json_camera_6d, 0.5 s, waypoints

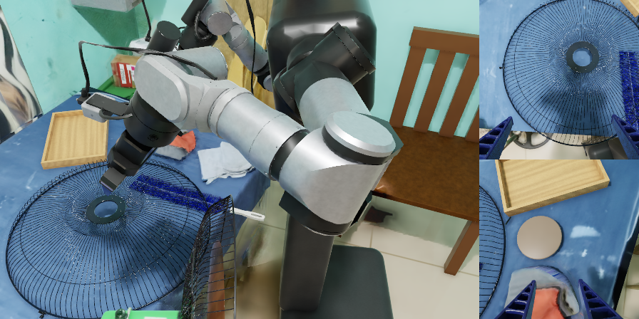R -226 -206 1251, -64 61 47, 5 -58 81, 44. L -215 24 786, -51 47 72, 38 -62 68, 103. Camera 835, 0 -75 -66
{"right": {"position": [-0.226, -0.206, 1.251], "rotation": [-0.768, -0.544, -0.338, 0.052, -0.580, 0.813], "gripper": 0.044}, "left": {"position": [-0.215, 0.024, 0.786], "rotation": [-0.769, -0.625, -0.134, 0.385, -0.619, 0.684], "gripper": 0.103}}

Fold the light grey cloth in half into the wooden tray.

{"right": {"position": [-0.171, -0.136, 1.219], "rotation": [-0.925, -0.348, 0.154, 0.335, -0.555, 0.762], "gripper": 0.034}, "left": {"position": [-0.215, 0.024, 0.786], "rotation": [-0.769, -0.625, -0.134, 0.385, -0.619, 0.684], "gripper": 0.103}}
